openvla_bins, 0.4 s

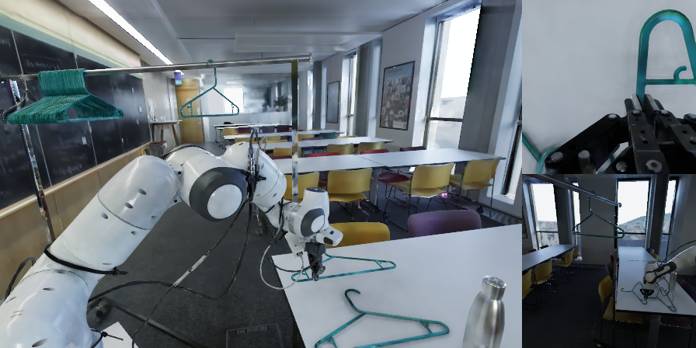R 200 378 938, 6 96 28, -15 -27 95, 8. Camera 670, -4 -97 -25

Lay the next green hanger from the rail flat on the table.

130 143 134 126 129 128 0
